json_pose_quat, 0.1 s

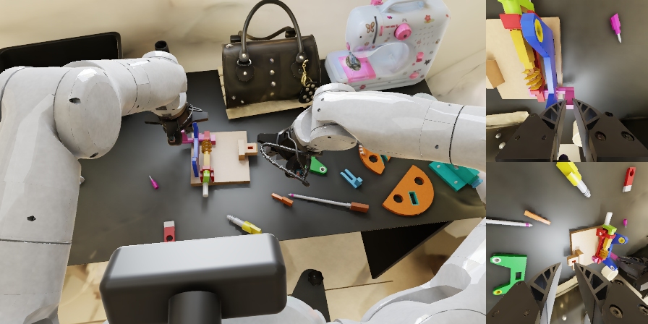R 453 -136 126, 28 31 -91, 10 93 35, 22. L 569 89 73, 24 -3 -97, 2 100 -3, 18. Camera 0 -27 856, 51 -4 -86, -7 -100 0
{"right": {"position": [0.453, -0.136, 0.126], "rotation": [0.131, 0.073, 0.974, 0.171], "gripper": 0.022}, "left": {"position": [0.569, 0.089, 0.073], "rotation": [0.119, 0.009, 0.993, -0.015], "gripper": 0.018}}

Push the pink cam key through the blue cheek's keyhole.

{"left": {"position": [0.569, 0.085, 0.074], "rotation": [0.119, 0.010, 0.993, -0.017], "gripper": 0.000}}
